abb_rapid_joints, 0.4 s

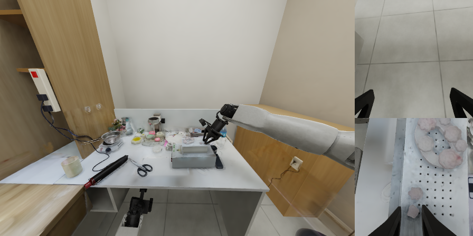R joints -95 -46 89 85 -38 -32 75, 653 -106 167, -4 53 -84, 100 7 0, 24. L joints -5 8 1 -97 0 41 1, 598 294 -266, 77 8 -63, -1 -99 -14, 89. Torso joints -555. Base. Camera 145 57 494, 94 0 -34, 0 -100 -1
T_ROB_R: MoveAbsJ [-95.1,-45.9,88.5,84.8,-37.6,-32.0,74.7], vmax, fine, tool0;
T_ROB_R: g_MoveTo 24.0;
T_ROB_L: MoveAbsJ [-5.3,8.5,0.7,-96.9,-0.3,41.0,1.0], vmax, fine, tool0;
T_ROB_L: g_MoveTo 89.2;
Set_torso [-555.0];
Set_base [0.0,0.0,0.0];

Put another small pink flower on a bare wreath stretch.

T_ROB_R: MoveAbsJ [-94.6,-45.9,88.5,84.9,-37.6,-31.9,74.3], vmax, fine, tool0;
T_ROB_R: g_MoveTo 25.3;
